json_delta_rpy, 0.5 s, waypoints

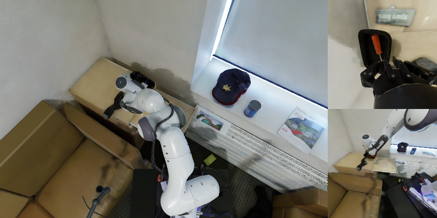R 734 332 67, 42 -8 -91, -76 52 -39, 26. Camera -82 108 1365, 46 1 -89, 1 -100 0

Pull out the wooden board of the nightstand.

{"arm": {"position": {"x": -143.3, "y": -170.2, "z": -3.5}, "rotation": {"roll": 6.0, "pitch": 7.7, "yaw": 1.7}, "grip": 0.30}}
